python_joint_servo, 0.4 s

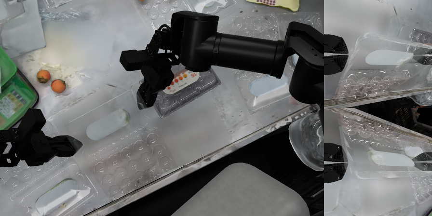R joints -66 -26 84 -78 -33 33 64, 406 13 91, -34 54 -77, 94 15 -31, 0. L joints 81 118 45 -94 60 9 -48, 371 230 92, -14 -62 -77, -94 -17 31, 0. Camera 201 32 1025, 18 -8 -98, -40 -92 0
right.servo_j([-1.157, -0.462, 1.458, -1.356, -0.568, 0.578, 1.117])
right.gripper.move(0.000)
left.servo_j([1.418, 2.062, 0.792, -1.636, 1.047, 0.163, -0.830])
left.gripper.move(0.000)

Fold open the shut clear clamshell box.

right.servo_j([-1.161, -0.431, 1.494, -1.348, -0.504, 0.573, 1.062])
left.servo_j([1.436, 2.102, 0.783, -1.641, 1.004, 0.179, -0.741])
